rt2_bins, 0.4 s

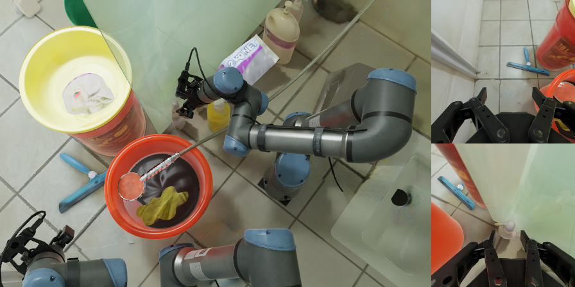R 440 -233 222, 49 24 -83, 45 -90 0, 52. L 374 346 420, 49 0 -87, 0 -100 1, 88. Camera 9 110 1427, 19 -24 -95, -78 -63 0

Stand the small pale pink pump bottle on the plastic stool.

0 142 135 99 128 125 130 105 128 128 128 128 128 128 0
